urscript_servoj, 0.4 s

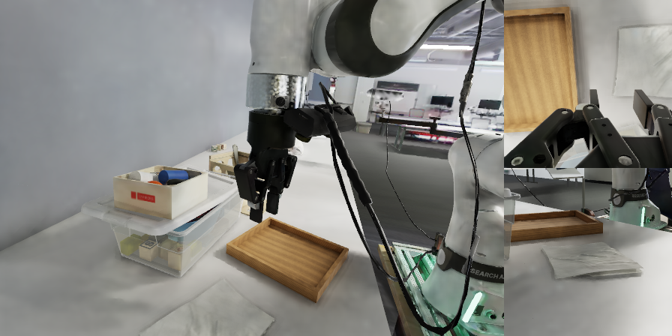R joints 7 -11 19 -133 4 123 49, 433 216 168, -1 1 -100, 42 91 0, 40. Camera 363 617 368, 23 -93 -30, -96 -26 8
servoj([0.1192, -0.1867, 0.3306, -2.3127, 0.0712, 2.1410, 0.8508])
rq_move(139)

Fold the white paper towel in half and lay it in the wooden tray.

servoj([0.1325, -0.0539, 0.3627, -2.3369, 0.0159, 2.2963, 0.9479])
